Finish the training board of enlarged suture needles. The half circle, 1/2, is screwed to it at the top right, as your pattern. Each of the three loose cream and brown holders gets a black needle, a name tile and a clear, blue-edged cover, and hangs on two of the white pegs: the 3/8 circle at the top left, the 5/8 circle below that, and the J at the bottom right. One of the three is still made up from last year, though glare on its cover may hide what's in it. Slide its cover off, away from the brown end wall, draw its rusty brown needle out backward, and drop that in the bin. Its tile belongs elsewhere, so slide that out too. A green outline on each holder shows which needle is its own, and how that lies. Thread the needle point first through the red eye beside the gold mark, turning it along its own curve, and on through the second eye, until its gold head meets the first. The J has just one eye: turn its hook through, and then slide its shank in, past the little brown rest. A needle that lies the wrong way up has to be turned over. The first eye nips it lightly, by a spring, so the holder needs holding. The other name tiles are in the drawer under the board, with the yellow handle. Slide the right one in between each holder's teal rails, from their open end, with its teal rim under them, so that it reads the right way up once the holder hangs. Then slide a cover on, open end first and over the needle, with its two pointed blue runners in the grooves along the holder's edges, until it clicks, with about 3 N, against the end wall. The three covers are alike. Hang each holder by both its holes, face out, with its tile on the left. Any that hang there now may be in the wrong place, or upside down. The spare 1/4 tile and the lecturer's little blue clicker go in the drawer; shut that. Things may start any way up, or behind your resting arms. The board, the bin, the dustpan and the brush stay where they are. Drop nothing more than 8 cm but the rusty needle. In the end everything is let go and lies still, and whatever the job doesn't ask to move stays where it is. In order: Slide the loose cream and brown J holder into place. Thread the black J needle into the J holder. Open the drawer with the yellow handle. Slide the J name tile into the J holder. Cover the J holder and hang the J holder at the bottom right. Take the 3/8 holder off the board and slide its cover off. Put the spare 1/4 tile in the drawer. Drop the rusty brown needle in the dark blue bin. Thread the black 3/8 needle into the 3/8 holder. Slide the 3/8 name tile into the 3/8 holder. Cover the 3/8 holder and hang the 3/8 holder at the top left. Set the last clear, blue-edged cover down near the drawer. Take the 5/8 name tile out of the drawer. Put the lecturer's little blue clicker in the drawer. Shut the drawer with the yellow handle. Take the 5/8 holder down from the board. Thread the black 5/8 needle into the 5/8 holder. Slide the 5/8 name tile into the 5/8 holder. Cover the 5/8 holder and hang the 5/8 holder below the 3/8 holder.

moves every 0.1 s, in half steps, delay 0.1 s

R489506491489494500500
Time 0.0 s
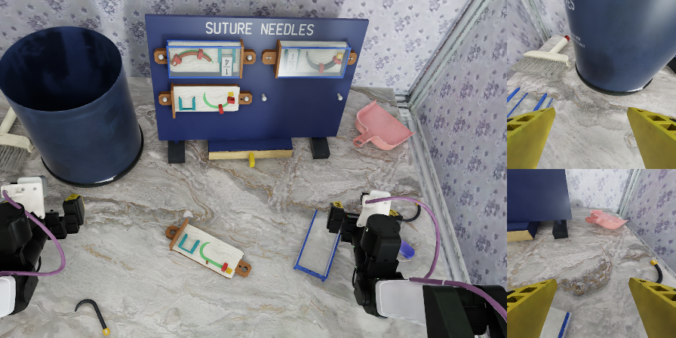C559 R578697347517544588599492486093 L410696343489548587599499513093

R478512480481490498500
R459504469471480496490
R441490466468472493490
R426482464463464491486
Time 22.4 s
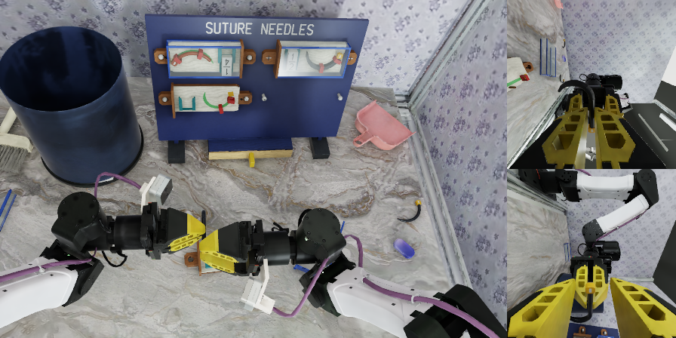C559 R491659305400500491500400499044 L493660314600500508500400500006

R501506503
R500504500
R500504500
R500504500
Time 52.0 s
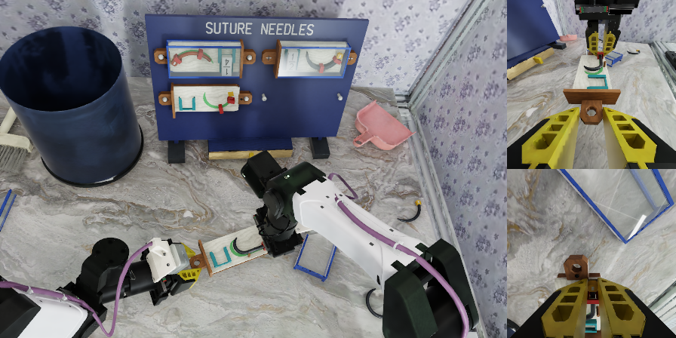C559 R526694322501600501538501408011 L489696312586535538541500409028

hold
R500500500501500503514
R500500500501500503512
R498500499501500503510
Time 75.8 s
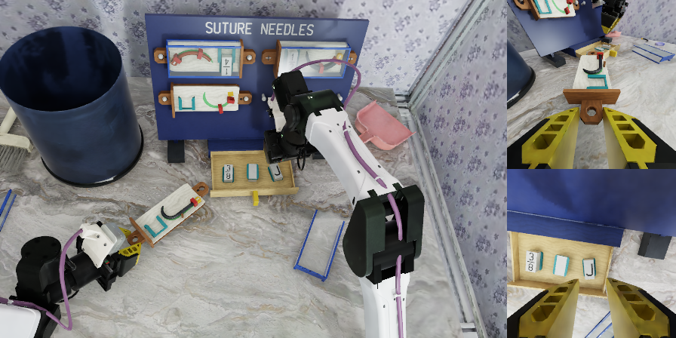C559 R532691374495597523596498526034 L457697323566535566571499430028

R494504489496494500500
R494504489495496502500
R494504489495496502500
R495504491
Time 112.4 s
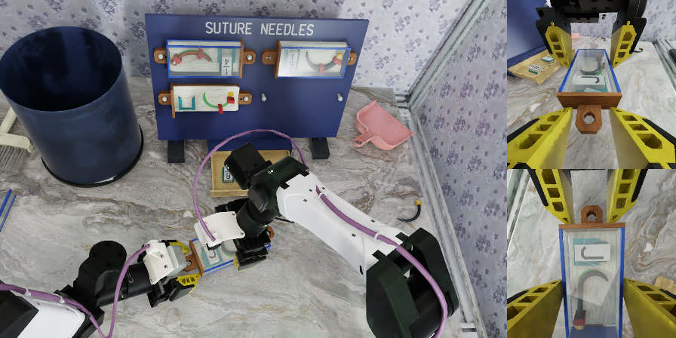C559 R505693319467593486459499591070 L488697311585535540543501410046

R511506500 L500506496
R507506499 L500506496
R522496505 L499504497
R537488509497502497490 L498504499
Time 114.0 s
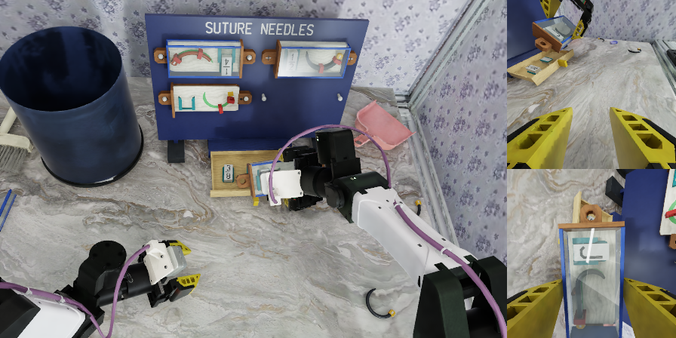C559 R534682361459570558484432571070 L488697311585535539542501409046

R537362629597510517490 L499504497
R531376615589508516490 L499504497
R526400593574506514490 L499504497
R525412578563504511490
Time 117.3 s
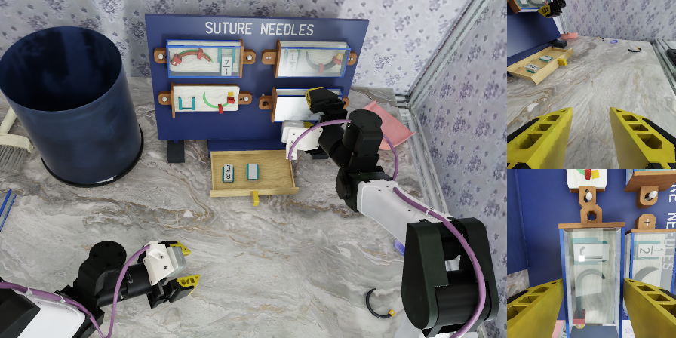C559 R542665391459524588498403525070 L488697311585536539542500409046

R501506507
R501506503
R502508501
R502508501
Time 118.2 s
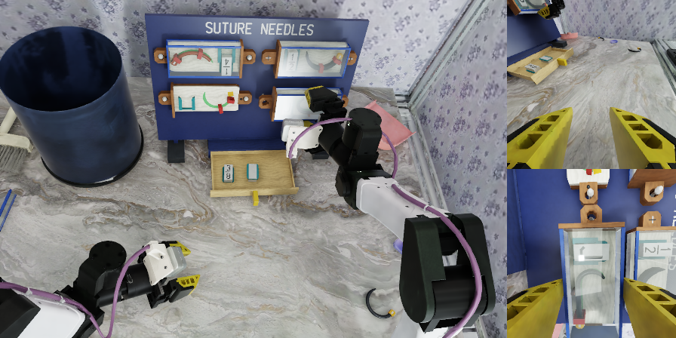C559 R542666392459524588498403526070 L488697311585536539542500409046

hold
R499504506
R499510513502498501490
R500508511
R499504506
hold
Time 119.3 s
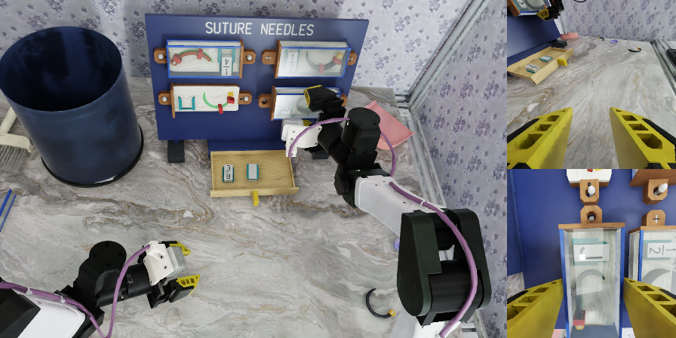C559 R541667394458523588499403525070 L488697311585536539542500409046

R499504513
R499504513
R500504511
R500504511
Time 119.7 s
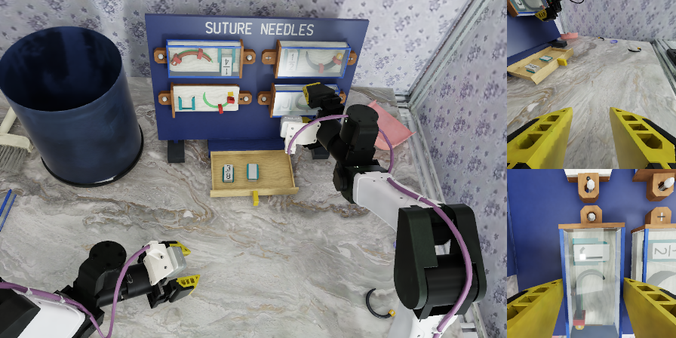C559 R541668396458522588499403524070 L488697311585536539542500409046

R499506513500502500490
R500504511
R499506506
R500500500
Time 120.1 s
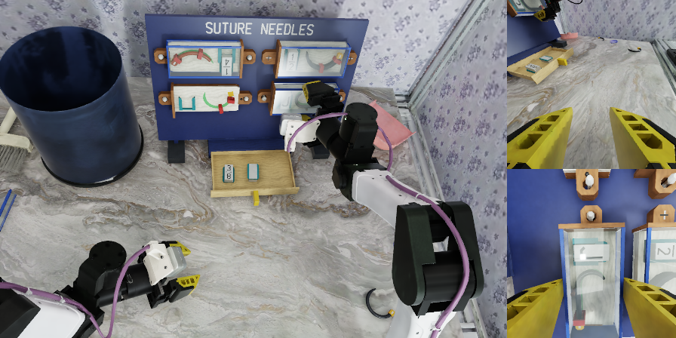C559 R541668397458522588499403524070 L488697311585536539542500409046

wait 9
R503504499
R503506499
R503506499
R503506499
R503506499500500500514
R501506498500500500511
R501506498500500500508
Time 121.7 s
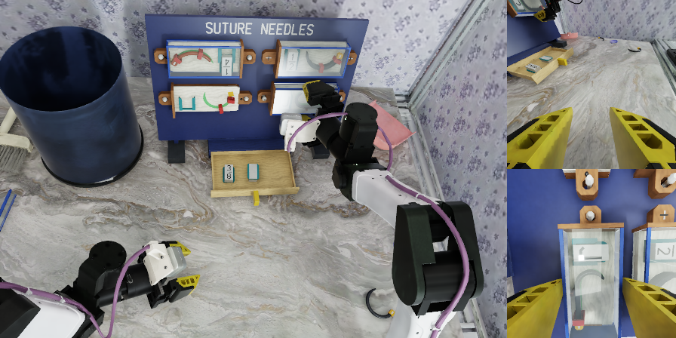C559 R541667397458522588499403524077 L488697311585536539542500409046

R499510497
R501510498
R501508498
R502504479
R504498460
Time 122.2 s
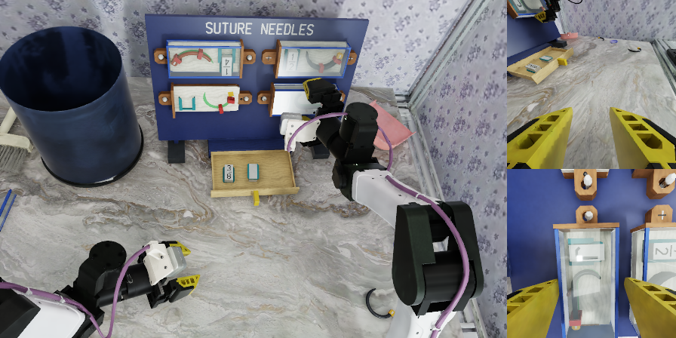C559 R541667397458521588499403523081 L488697311585536539542500409046

R507490431
R510466409
R512460401
R510458409
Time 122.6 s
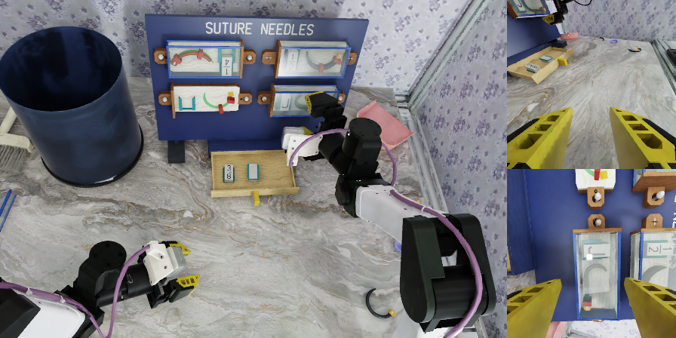C559 R542668387458522588499403524081 L488697311585536539542500409046

R508470430
R506484446
R505496467
R502500479494500499500
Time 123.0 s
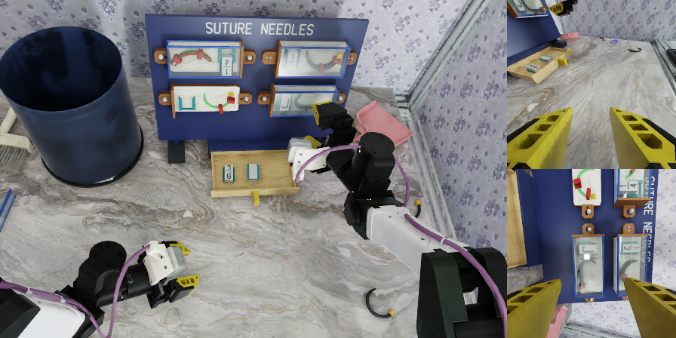C559 R544662377458519588499402521081 L488697311585536539542500409046

R502502486494500499500
R502502486494500499500
R502502486494500499500
R502502486494500499500
R501504487494500499500
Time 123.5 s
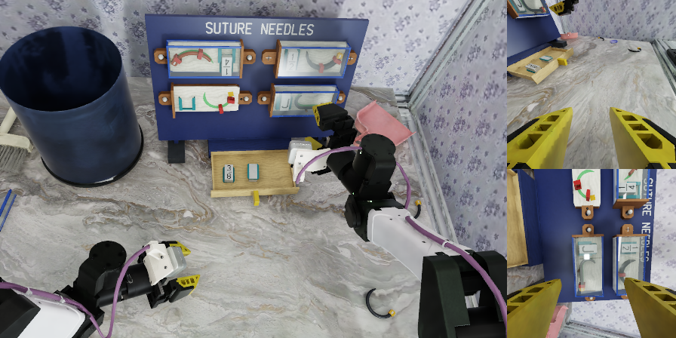C559 R544662377458519589499402521081 L488697311585536539542500409046

R502510490492500499500
R501516494492500499500
R502516496492500499500
R501510498
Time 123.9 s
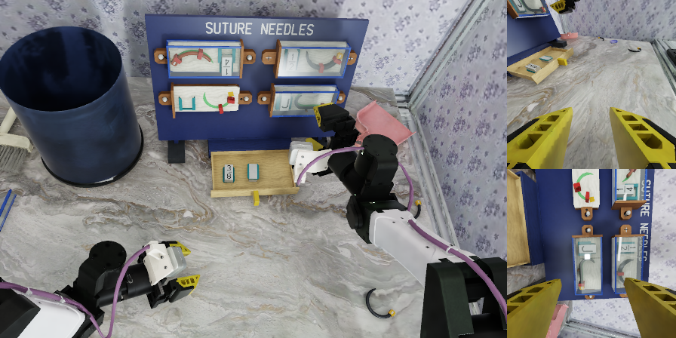C559 R544662376458521588499403523081 L488697311585536539542500409046

hold
hold
R499496502
R499494502
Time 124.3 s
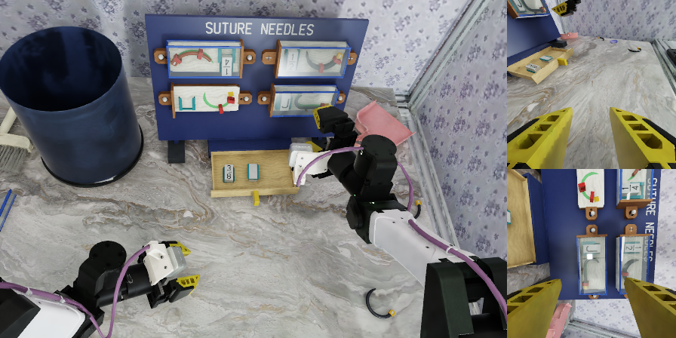C559 R544663375458523588499403525081 L488697311585536539542500409046

R499496502
R499494502
R499494502
R499494502
R499494502
R499496502
R499494502
R500496500
R500496500
R502496501
R485492505501502498500
R470488509499506497500
R430472516497508497500
R397458522497510497500
R369450527495512496500
R363462531491514496500
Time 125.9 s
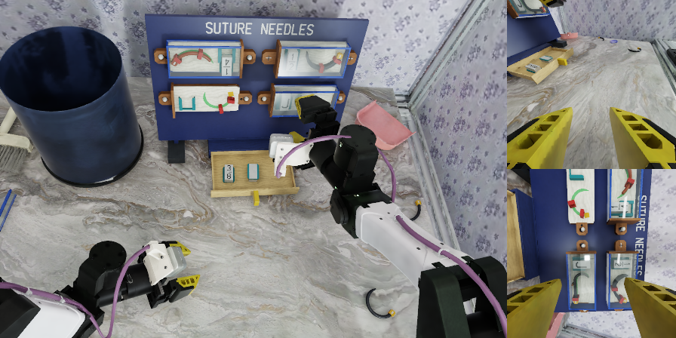C559 R531655377458520588498402521081 L488697311585536539542500409046

R365482536484518496505
R369504538481518494505
R386516534482518492500
R397518532483518493500
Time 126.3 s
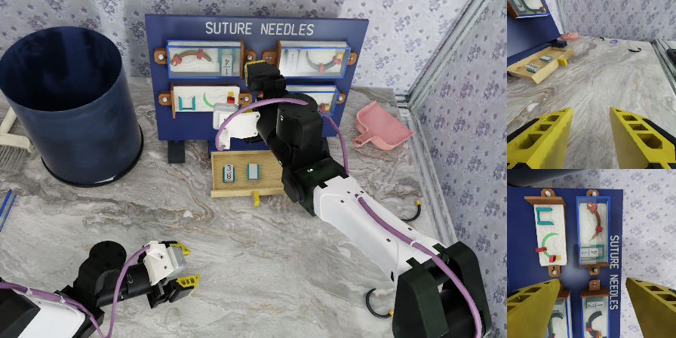C559 R505641381459518589499402519085 L488697311585536539542500409046

R418522528486516492500
R431524525486514492500
R450532520488510493500
R463536517490508493500
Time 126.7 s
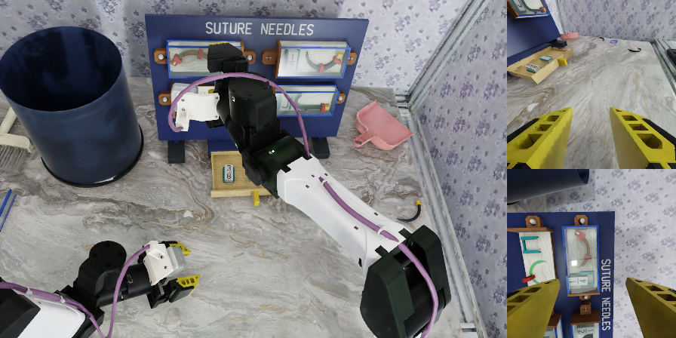C559 R489635384462518591500402520085 L488697311585536539542500409046

R477544514490506493500
R484548513490506493500
R487548510489504495500
R487544510491504496500
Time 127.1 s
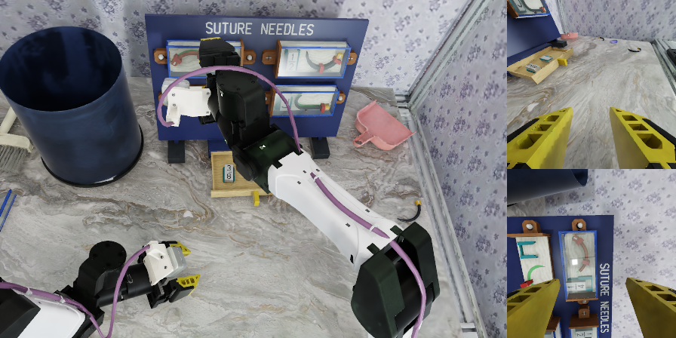C559 R488635384464520591500402521085 L488697311585536539542500409046

R485542509493502497500
R485540509493502495500
R486536507493502495500
R491524505
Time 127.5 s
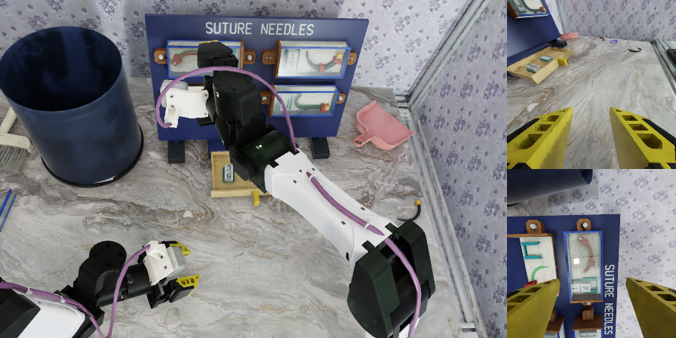C559 R487638385465522591499403523085 L488697311585536539542500409046

R497506501
R502494501
R502492501
R500494500
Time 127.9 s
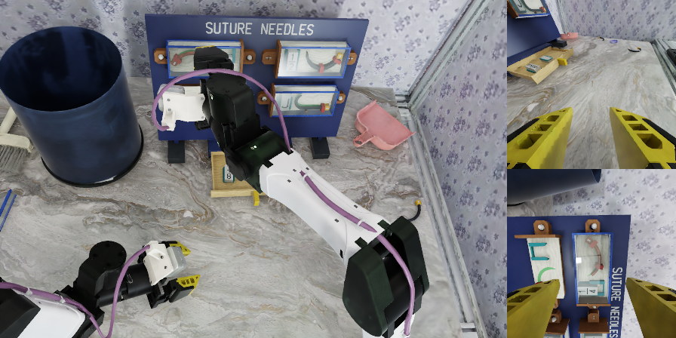C559 R487641385466525591498403525085 L488697311585536539542500409046

R500496500
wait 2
R499500513
R498504525
R496510540
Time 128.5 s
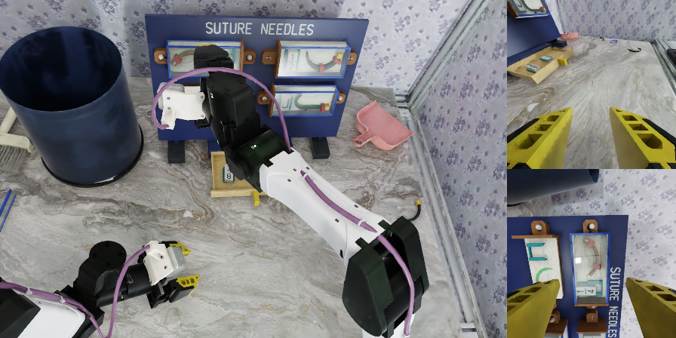C559 R486640386466523591498403524085 L488697311585536539542500409046

R497524549
R497530542
R504528536495498496500
R508522523
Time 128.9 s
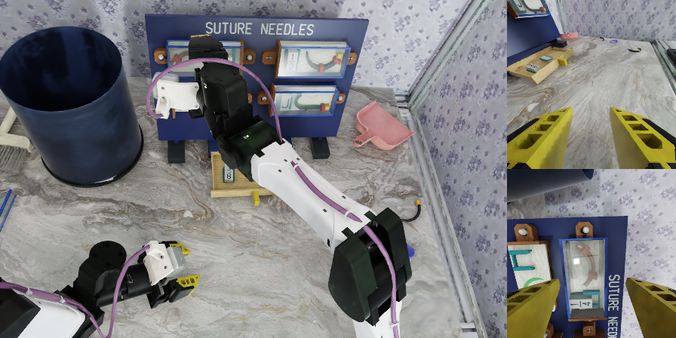C559 R484641392467522592499403524085 L488697311585536539542500409046

R505514513
R503512508499494497500
R504514506499494497500
R502514505499494497500
R502514505499494497500
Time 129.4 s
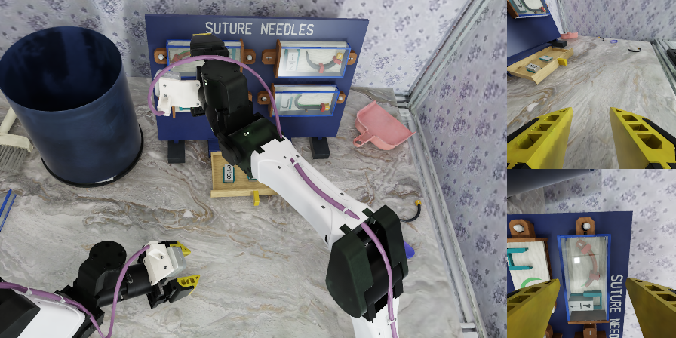C559 R484641393467523592499403524085 L488697311585536539542500409046

R502514505
R500512504
R497512501
R496512500
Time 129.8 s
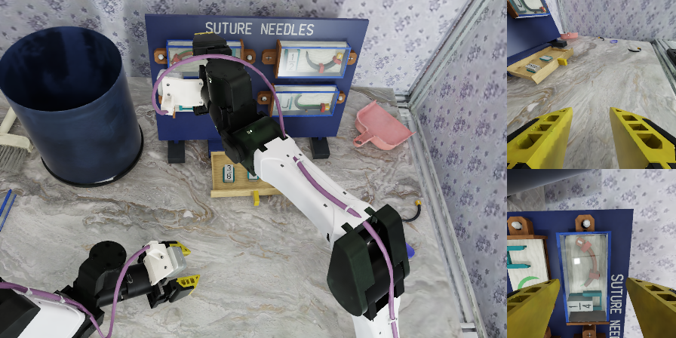C559 R485641394466523591499403524085 L488697311585536539542500409046

R498512499
R498510499
R500504500
R499496502
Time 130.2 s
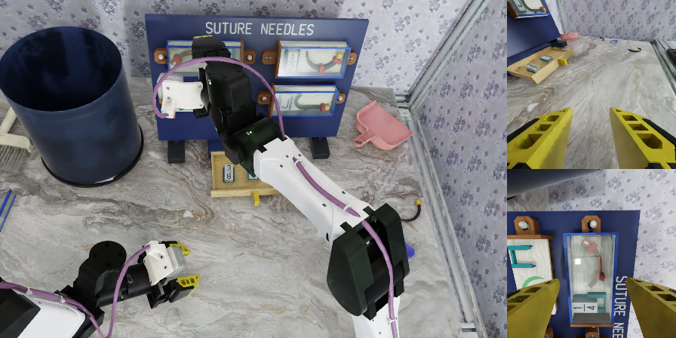C559 R485643393465524591497403525085 L488697311585536539542500409046

R500494500
R500494500
R500496500
hold
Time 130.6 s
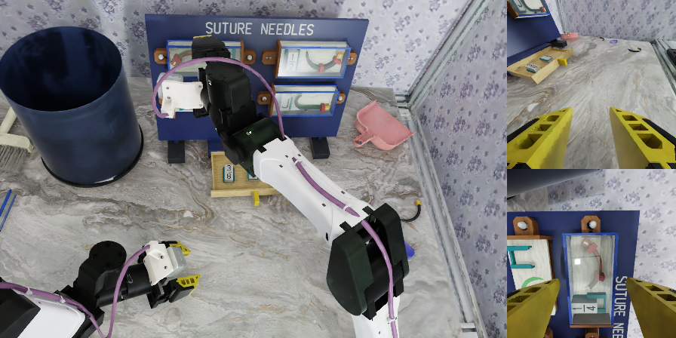C559 R485643394465524591497403524085 L488697311585536539542500409046

R499500506
R500502511
R497504516
R499496517
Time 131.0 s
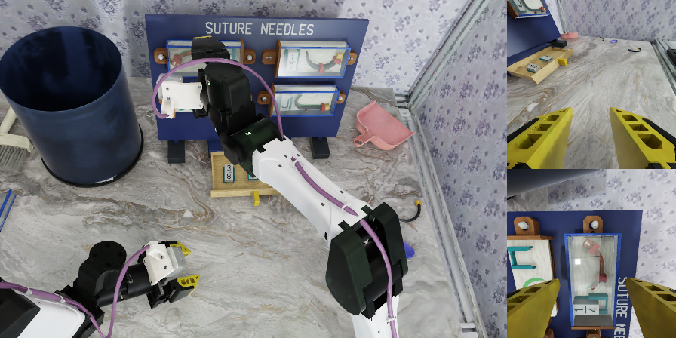C559 R485644394465525591497403525085 L488697311585536539542500409046

R500484520
R502482520
R502484516
R502484510
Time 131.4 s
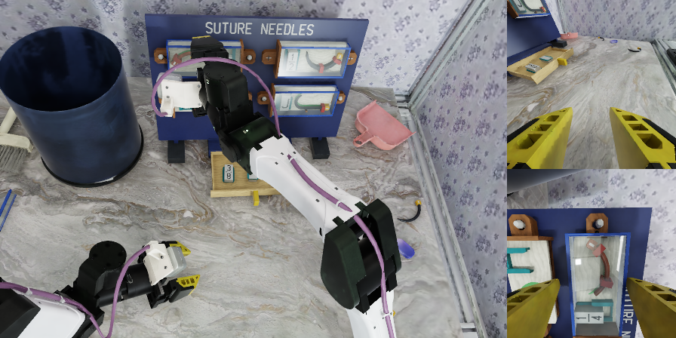C559 R484646397466524591497403525085 L488697311585536539542500409046

R501482503
R501482503
R501482503
R501482503
R502486501
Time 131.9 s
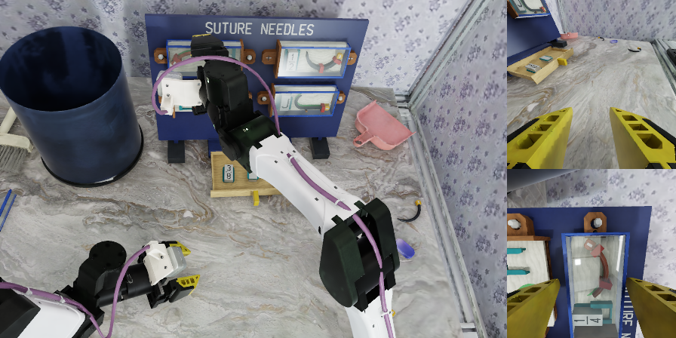C559 R484644397465523591498403524085 L488697311585536539542500409046

R504498502
R503506499
R503506499
hold
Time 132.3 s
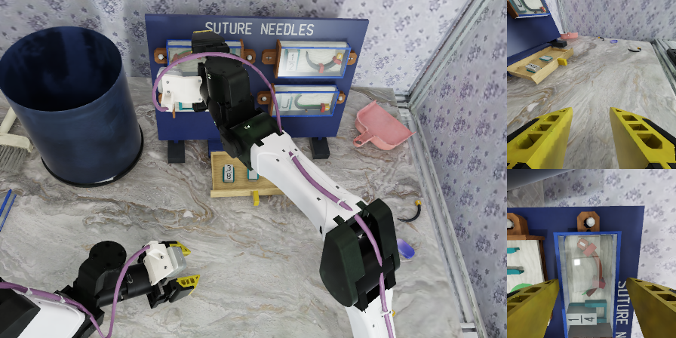C559 R484643397465523591498403524085 L488697311585536539542500409046

hold
hold
hold
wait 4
R500498500500502500472
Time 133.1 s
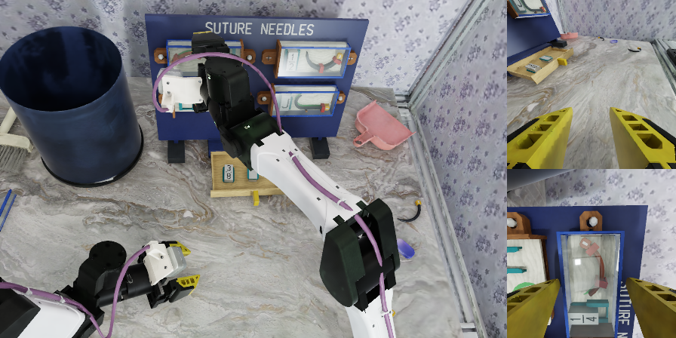C559 R484644397465524591497403524085 L488697311585536539542500409046

R500498500500502500472
R500496500500502500485
R499494502502502501488
R499494502502502501488
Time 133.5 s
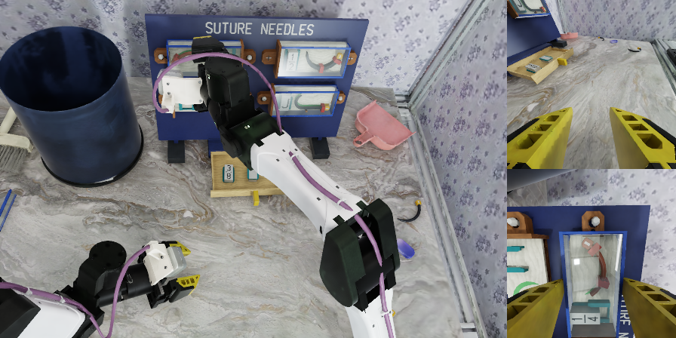C559 R485644397466525591497403525070 L488697311585536539542500409046

R499494502502502501488
R499494502
R499494502
R499494502
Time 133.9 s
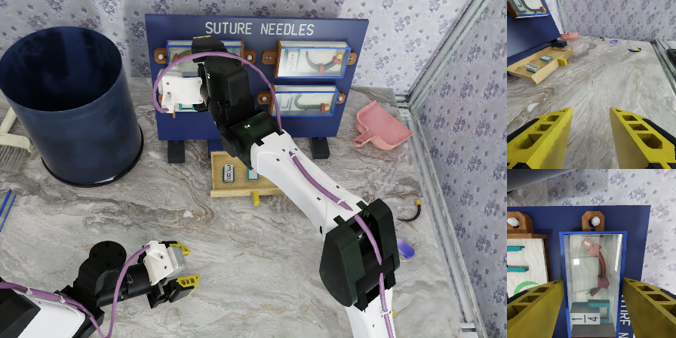C559 R485644397466525590497403526070 L488697311585536539542500409046

R499494502
R501494503
R501494503
R501494503
R501494503
R503488499
R502484496502500501490
R502484496
R502484496
R502488496
R502488496
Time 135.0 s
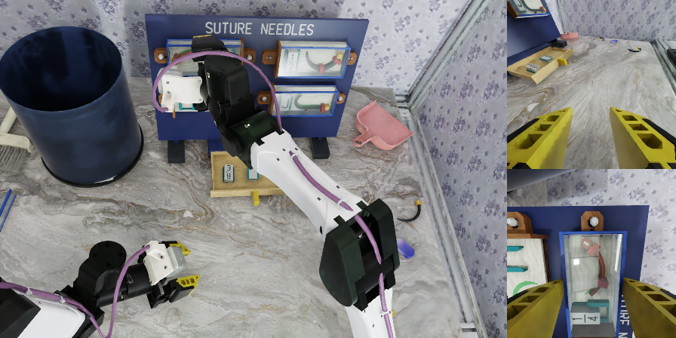C559 R485644397466525590497403526070 L488697311585536539542500409046

R503486497
R503486497
R503486497
R503488497
R503488497
R503488497
R503488497
R503488497
R502488496
R502490496
R503490499
R503490499
R503490499
R502490496
R503490499
R503490499
R501490498
R501490498
R501490498
R503490499
R501492498
R502486496504500502490
R500482496507500505490
R501484498505500504490
R501488498505500504490
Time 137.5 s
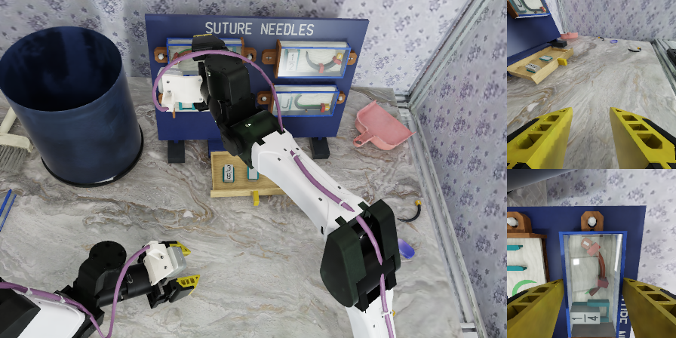C559 R485643397466525590496403525070 L488697311585536539542500409046

R500492500
R500492500
R500492500
R500492500
R500492500
R500492500
R500492500
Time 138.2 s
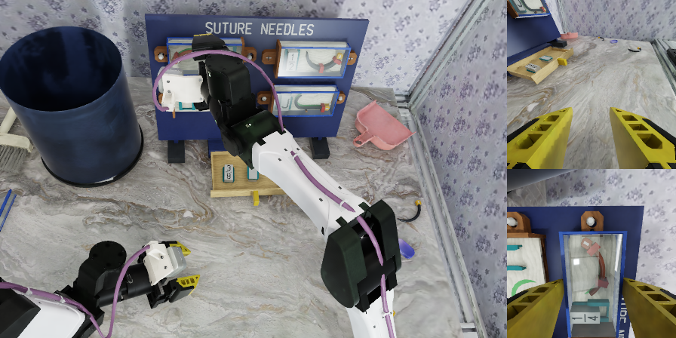C559 R485643397466525591497403525070 L488697311585536539542500409046

R500492500
R500492500
R500492500
R500492500
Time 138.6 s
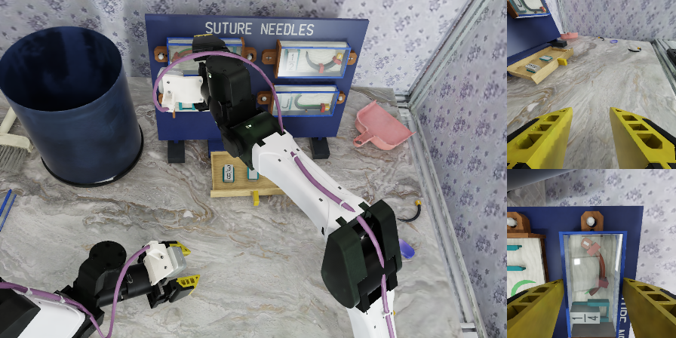C559 R485643397465524591497403524070 L488697311585536539542500409046

R500492500
R500492500
R498492499
R500494500
R500494500
R500494500
R498494499
R498494499
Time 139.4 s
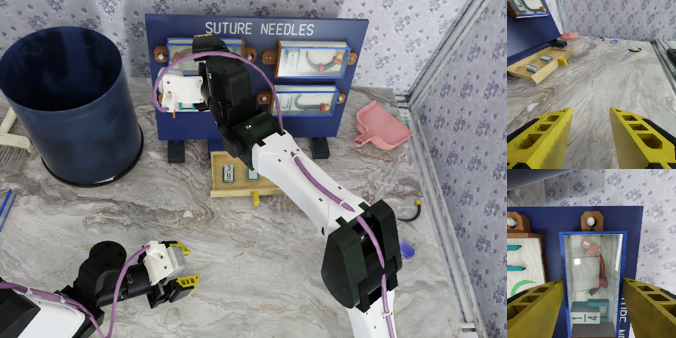C559 R485643397466524591497403524070 L488697311585536539542500409046

R500494500
R500494500
R500494500
R498494499
R496494498
R496494498
R496494498
R496496498
R496494498
R496496498
R496496498
R496494498
R496494498
R499494493
R501492487
R502492486
R502490481
R501490477501500498490
R500500500500500500490
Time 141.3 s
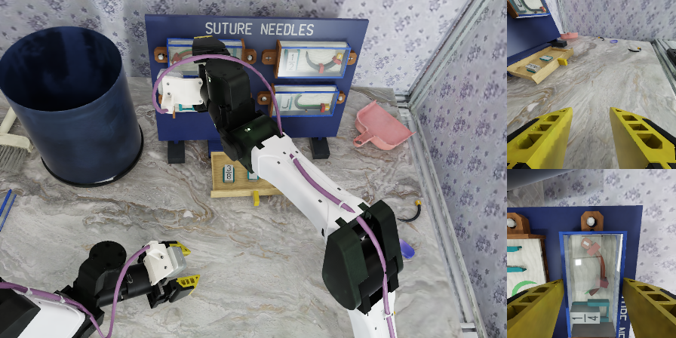C559 R485643396466522591498403523070 L488697311585536539542500409046

R500500500
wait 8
R497500501499496497490
R495502502499494497490
R497502503499496497490
R494502499499496497490
R494500499499494497490
R494500499499494497490
R494500499499496497490
R490502498499494497490
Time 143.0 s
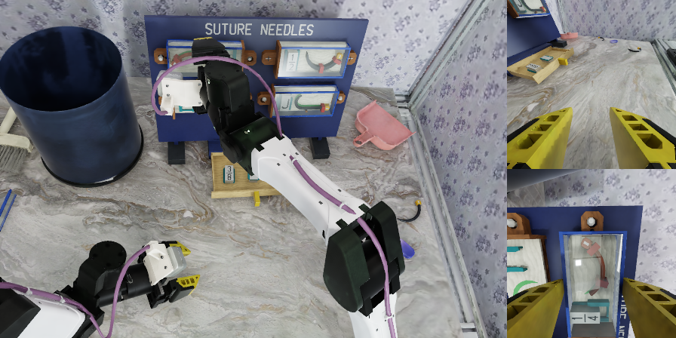C559 R485643395466523591498403523070 L488697311585536539542500409046

R492502499
R493502501
R493502501
R495502502
